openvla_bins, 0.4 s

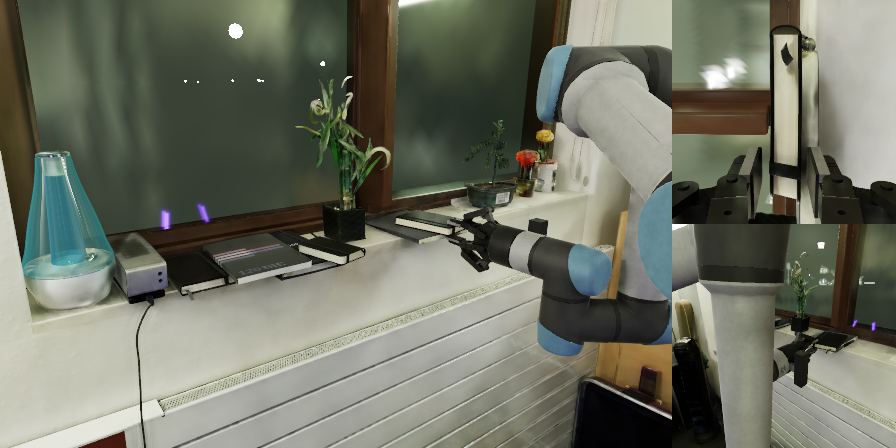R 251 15 1009, -58 -22 79, 0 96 27, 26. Camera 312, 0 -96 -27

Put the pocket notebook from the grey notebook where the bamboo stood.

128 126 128 128 128 128 0
